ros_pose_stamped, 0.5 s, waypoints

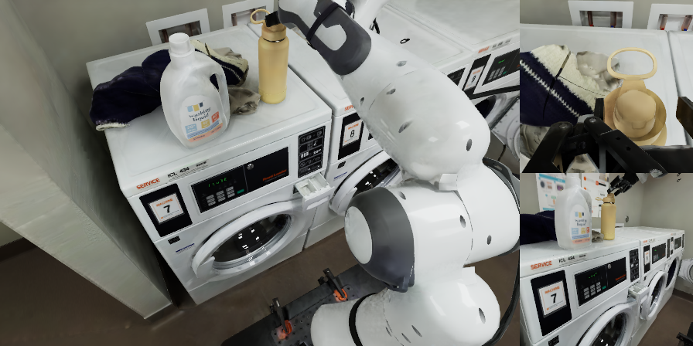R 712 -192 266, 84 9 -53, 9 -100 -2, 71. Camera 34 242 641, 53 -29 -80, -48 -87 0
pose: {position: {x: 0.7117, y: -0.1918, z: 0.2659}, orientation: {x: -0.875, y: -0.036, z: -0.481, w: 0.032}}
gripper: {position: 0.0706}

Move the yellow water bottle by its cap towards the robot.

pose: {position: {x: 0.7139, y: -0.1865, z: 0.2662}, orientation: {x: -0.874, y: -0.048, z: -0.482, w: 0.028}}
gripper: {position: 0.0711}
